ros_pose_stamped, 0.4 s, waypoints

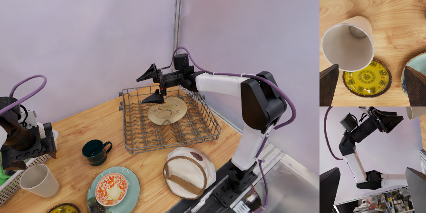R 404 -140 303, 40 91 -14, -28 -2 -96, 83. L 404 261 194, 37 1 -93, -10 -99 -5, 81. Camera -47 89 684, 60 -41 -68, -57 -82 0
right_pose: {position: {x: 0.4041, y: -0.1404, z: 0.3028}, orientation: {x: -0.712, y: 0.247, z: -0.054, w: 0.655}}
right_gripper: {position: 0.0831}
left_pose: {position: {x: 0.4042, y: 0.2610, z: 0.1937}, orientation: {x: -0.980, y: 0.055, z: -0.190, w: 0.017}}
left_gripper: {position: 0.0810}

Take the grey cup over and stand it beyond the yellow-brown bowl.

right_pose: {position: {x: 0.4040, y: -0.1403, z: 0.3027}, orientation: {x: -0.712, y: 0.247, z: -0.053, w: 0.655}}
right_gripper: {position: 0.0839}
left_pose: {position: {x: 0.3589, y: 0.2370, z: 0.3086}, orientation: {x: -0.941, y: -0.015, z: -0.334, w: -0.054}}
left_gripper: {position: 0.0840}
